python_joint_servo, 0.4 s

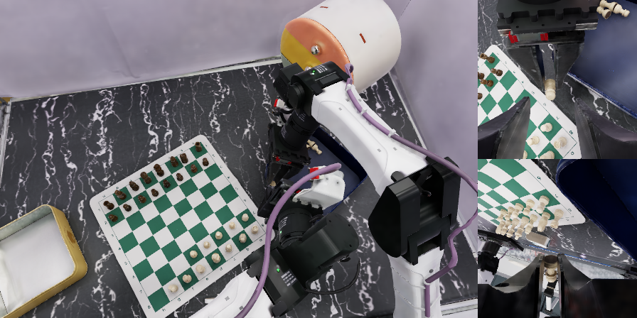R joints 15 133 121 -85 -27 28, 360 -113 112, -22 40 -89, -28 -90 -33, 14. L joints -67 118 90 -11 -47 -9, 313 -116 154, 89 -19 -42, -34 -88 -33, 46. Camera 144 2 754, 39 -7 -92, -18 -98 0
right.servo_j([0.270, 2.329, 2.105, -1.475, -0.468, 0.492])
right.gripper.move(0.014)
left.servo_j([-1.162, 2.060, 1.570, -0.193, -0.822, -0.153])
left.gripper.move(0.046)

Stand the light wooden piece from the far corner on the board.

right.servo_j([0.253, 2.321, 2.118, -1.513, -0.495, 0.502])
right.gripper.move(0.000)
left.servo_j([-1.136, 2.093, 1.569, -0.139, -0.825, -0.124])
left.gripper.move(0.048)
